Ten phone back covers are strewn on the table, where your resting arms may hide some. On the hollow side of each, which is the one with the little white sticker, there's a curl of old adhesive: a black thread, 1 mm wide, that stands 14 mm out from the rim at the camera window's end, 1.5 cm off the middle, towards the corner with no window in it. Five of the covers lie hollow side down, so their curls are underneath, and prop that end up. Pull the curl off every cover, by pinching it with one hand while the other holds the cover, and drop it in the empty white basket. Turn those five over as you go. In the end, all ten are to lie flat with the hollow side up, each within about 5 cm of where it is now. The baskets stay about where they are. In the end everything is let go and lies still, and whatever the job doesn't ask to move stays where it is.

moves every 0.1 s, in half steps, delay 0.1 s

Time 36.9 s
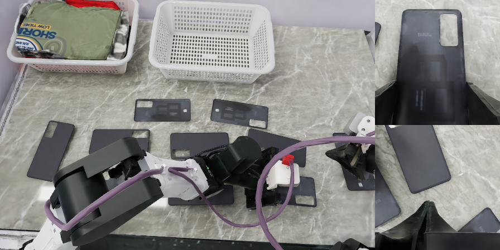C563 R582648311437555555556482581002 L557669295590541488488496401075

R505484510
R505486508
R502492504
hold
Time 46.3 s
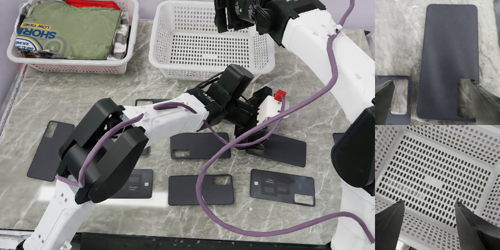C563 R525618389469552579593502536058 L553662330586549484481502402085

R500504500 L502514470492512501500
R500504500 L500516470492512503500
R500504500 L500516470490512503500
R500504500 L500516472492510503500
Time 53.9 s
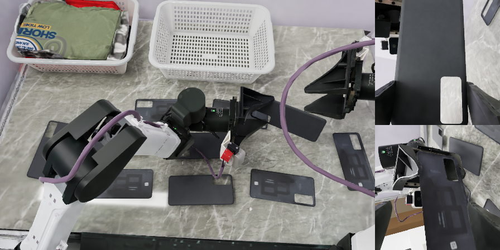C563 R566628334410529532531595501086 L548635330599497488500596474076

R442458470488490531500 L473400490542498471490
R440462474492486523500 L479420491529498480490
R438468474491484519500 L483434493521498485490
R452470477491488517500 L486442497515498489490
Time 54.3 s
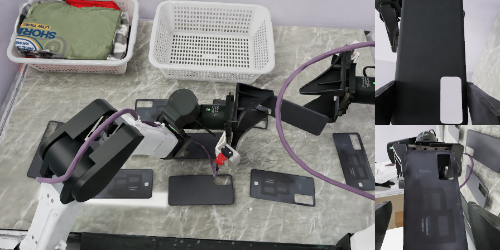C563 R560626332406522527523597500086 L546627329598489487510599489076

R467472482491492515500 L488444499513498489490
R479472485491496515500 L488446499511498489490
R483474487491498515500 L488446499511496489490
R485474489491500515500 L490452499511496491490
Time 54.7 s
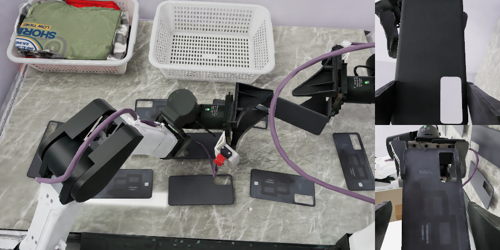C563 R557626331405522523522597500086 L545625329598488486511599491076

R485474489493500515500 L492466499508498493490
R485474489493500513500 L496488502
R487478489491500513500 L500508504
R491482489491500509500 L502516506
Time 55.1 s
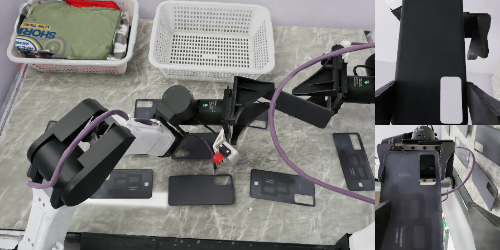C563 R556625330405519523520598500086 L544618328598484486516599497076

R495488490492500507500 L502516504
R498494494 L502516504
L502514504
L502514504
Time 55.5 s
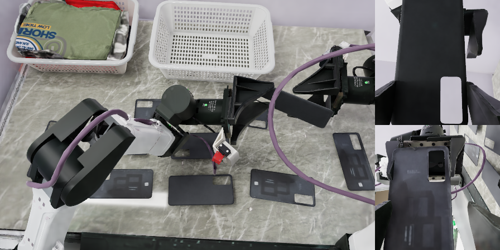C563 R555623329404516523515599496086 L544618328598484486516599497076

L502514502
L502514504
L502514504
L502514502
L502512502
L502508502
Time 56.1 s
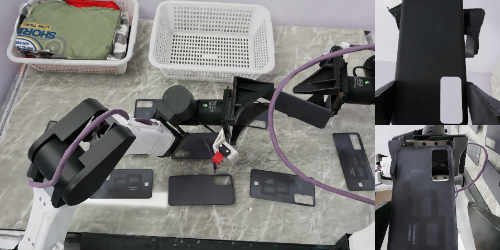C563 R555622329404516523515599496086 L544619328598484486515599496076

hold
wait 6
R500502500
R498500500
R496498500
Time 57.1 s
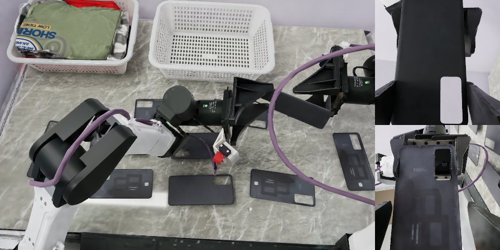C563 R555623329404516523516599497086 L544620329598485487515599496076

R496496498500498498500
R496496498
R498496500
hold
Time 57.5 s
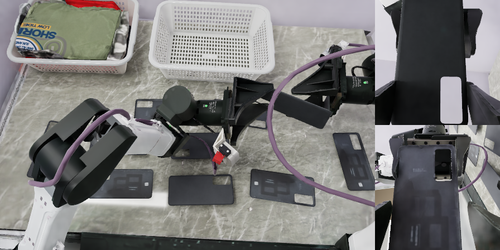C563 R554623329404516522516599498086 L544620329598485487515599496076

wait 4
R500496500
R500496500
R500496502
R500496502
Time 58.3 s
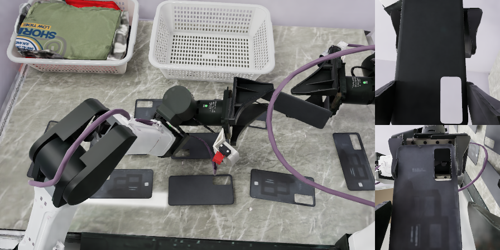C563 R554623329404517522516599497086 L544620329598485487515599496076

hold
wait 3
R498500498
R494500498500498500500
R490500497500496500500
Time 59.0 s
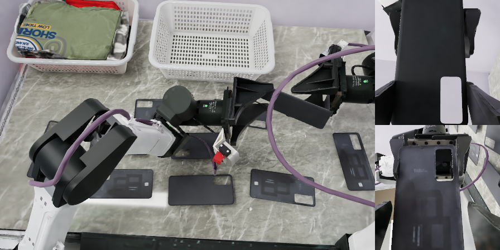C563 R554622329404517522516599497086 L544620329598485487515599496076

R486502495500494500500
R486502495
R486502495500494500500
R486504497502494500500
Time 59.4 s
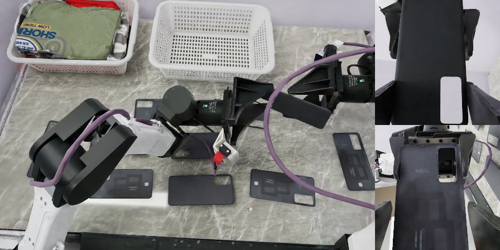C563 R552622328403517519516599497086 L544620329598485487515599496076

R490504497
R492504499
R496504500
R498504500
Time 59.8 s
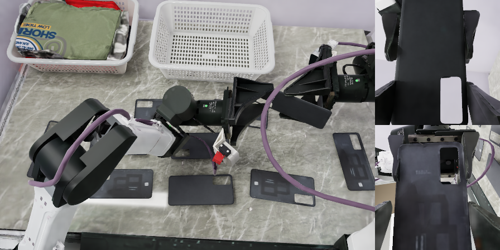C563 R550622327403517517516599497086 L544620329598485487515599496076

R500506502
R500506502
R500508502
R500508502
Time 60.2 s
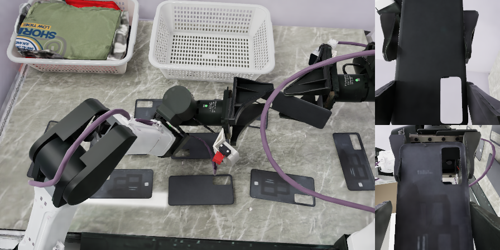C563 R549621327403517517517599497086 L544620329598485487515599496076

R500508502
R500506500
R500506498
R500506496
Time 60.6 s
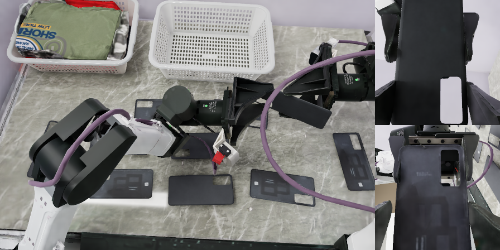C563 R550622328403517517517599499086 L544620329598485487515599496076

R500504496
hold
hold
hold
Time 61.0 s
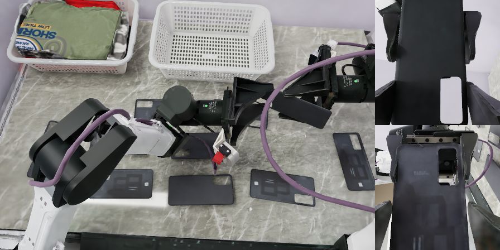C563 R549622328403517517517599498086 L544620329598485487515599496076

R500500500500498500478
R500500500500498500478
R500500500498498500483
R500500502498498500488
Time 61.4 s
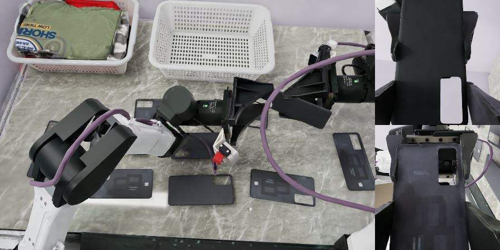C563 R549622327403517517517599498076 L544620328598485487515599496076

R500500502498500500488
R500500502498500500488
hold
hold
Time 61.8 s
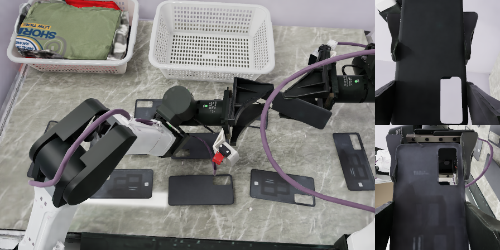C563 R549622327403517516517599499076 L544620328598485486515599496076

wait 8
L500500500500500500514
L500500500500500500511
L500500500500500500509
hold
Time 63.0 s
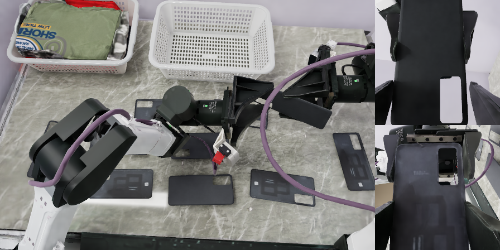C563 R549622327403517516517599497076 L544620329598485487515599496084

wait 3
L500500496500502500500
L499502492502504502500
L500506474504516504500
L501510458507526508500
R506504504506500500490 L501514432507542512500
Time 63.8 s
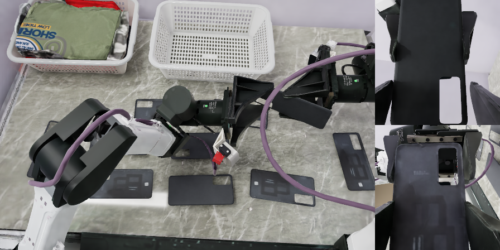C563 R549622327403517516517599497076 L544620328598485485514599496085

R510508503508502497490 L498518414507552516500
R524522506522502493490 L500512416495550518500
R537534508531504488490 L503506424484544523500
R549554509549504481490 L508494447466528526500
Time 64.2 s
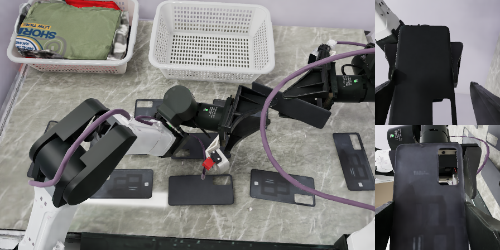C563 R550623328403517517518598502076 L544623320594491468507600494085

R561570508560504474490 L516482465454516529500
R556580502566498469490 L522472476444506532500
R550580499572494465490 L525472484440498532500
R540572495576488463490 L526482494436490534500
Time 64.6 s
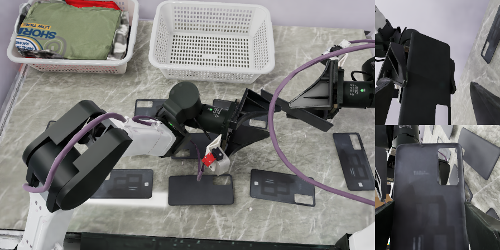C563 R557631330405522523528593526076 L546626317593497463492596473085

R534570492578484461490 L522494501434484537500
R525558490580480461490 L520504503434482537500
R519550491582476460490 L516508505434480537500
R513542489582474460490 L514510503436478536500
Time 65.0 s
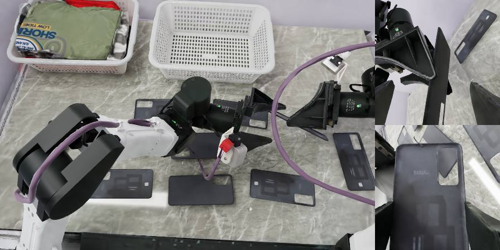C563 R560642329407529523537574556076 L549630318595504470479580444085

R509540489582472460490 L510512499436476536500
R507538487580470461490 L506512498438476536500
R501536488578466463490 L502512494440474534500
R497532490578464463490 L496512494442472534500
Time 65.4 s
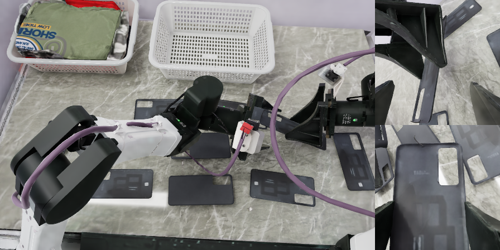C563 R562648328410536523538544581076 L550638320597516481475554420085

R495532488576464463490 L491512493444470534500
R495530488574464465490 L487510491446470534500
R497526490574464465490 L485508491448470534500
R499530492560468472490 L485510489454472529500
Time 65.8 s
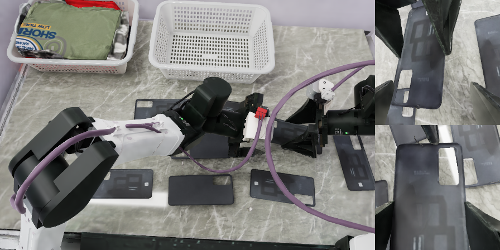C563 R560653326412543520527510596076 L548648321595531490482524405085

R499538490547472477490 L485514487460476527500
R501552488523480484490 L491522485469484520500
R499564482503486492490 L497528482477490516500
R496572474488490499490 L503526484485496509500
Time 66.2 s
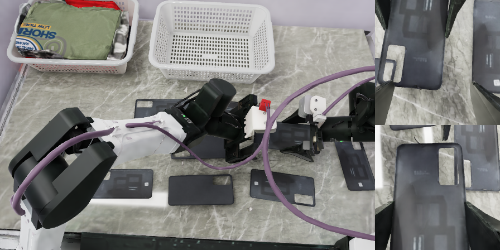C563 R559657326414547519514487598076 L544655321590544495493503400085

R496574466478494503490 L507530485488500507500
R494558466478496503490 L509524485492504503500
R494542468482498503490 L511512487496504500500
R496526474488500501490 L513494487498506496500
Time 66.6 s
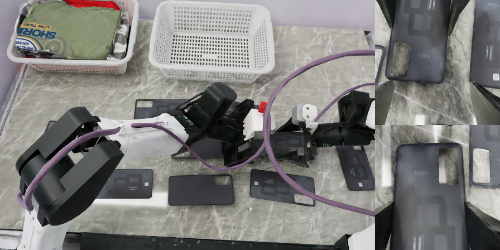C563 R559667324413547513511494599076 L543661320587549495496496400085

R496516476492500501490 L515486489500506494500
R497512478492500501490 L515486489500506494500
R497510480492500501490 L515486489500506494500
R497510480492500501490 L515486489500506494500
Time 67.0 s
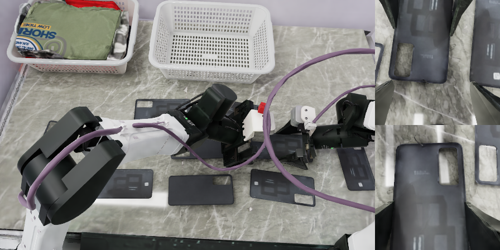C563 R559668323413547512511496599076 L543662320587550495497496400085

R497510480492500501490 L513486489502506494500
R497510482494500500490 L511488491502506496500
R499508486 L508490493500506496500
R499506488 L506492496
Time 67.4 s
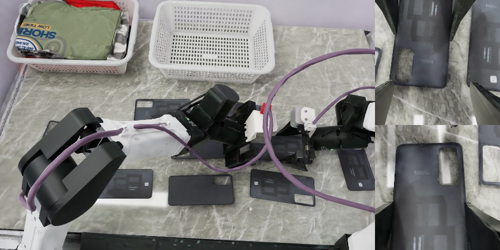C563 R558668322412546512512497599076 L544661319587549494496496400085

R501506492 L502494498
R504506494
R504506496
R504506496
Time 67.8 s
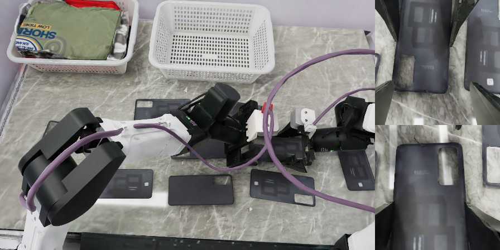C563 R558669321412546511512498599076 L545660319588547492494495400085

R504506496
R504504498 L498502502
R504504500 L498502502
R504504500
R504504500
R504504500
R504504500
R504504500
R504504500
R504502500
R504502500
R504502500 L498506506502498500500
R502502500 L497510508502498498500
L495522510504498496460
R504502500 L495530508504498494460
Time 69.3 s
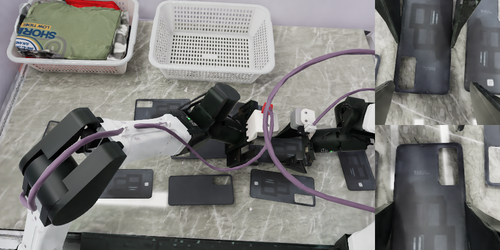C563 R558669321412546511512499599076 L545660319588547492493496400079

R504502500 L492532505504498496460
L490532503502498496476
L492524505502498496481
L492522507502498496492
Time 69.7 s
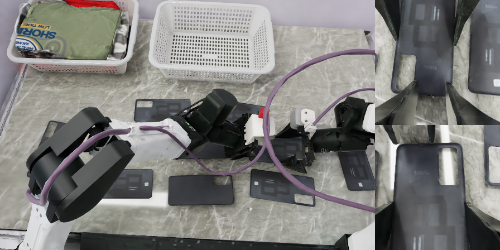C563 R558669321412546511512499599076 L545664319589545493493498400028

L492522505
L490524503
L490524501
L490520499
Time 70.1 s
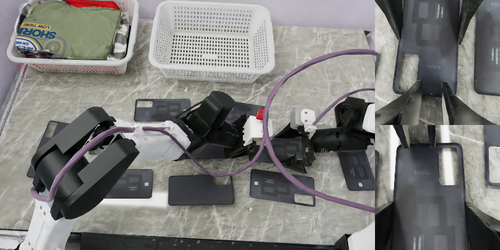C563 R558669321412546511512499599076 L545666320590543494494500400024

L490516499
L490514497
L490512497
L490512497
